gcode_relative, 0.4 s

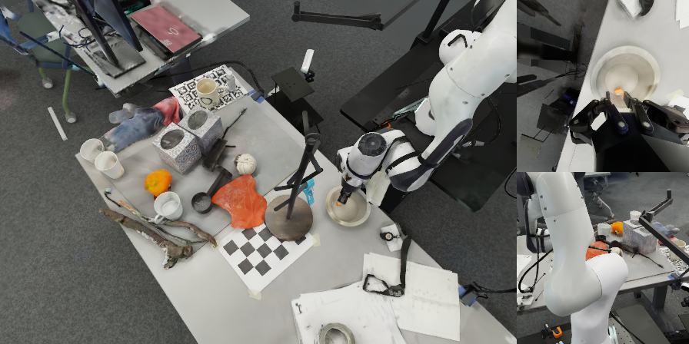R 485 -36 51, -1 0 -100, 95 30 -1, 36. Camera 1023 101 1128, -31 -34 -89, -73 68 0

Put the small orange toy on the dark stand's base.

G91 G1 X4.1 Y4.7 Z-11.9 A0.2 B-0.2 C18.2 S30.3
